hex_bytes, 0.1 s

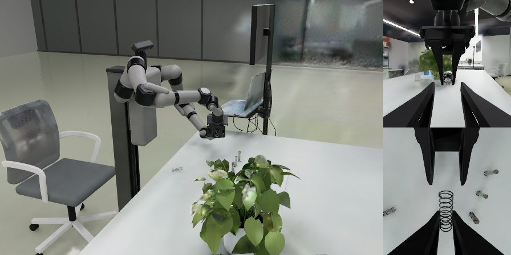R 128 640 1668, 1 94 34, 100 1 -4, 16. L 130 645 1723, -4 -42 -91, -100 0 4, 34. Camera 828, 0 34 94, 100 0 0

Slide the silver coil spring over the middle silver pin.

800800800800800800E327ED80D863800800800A06
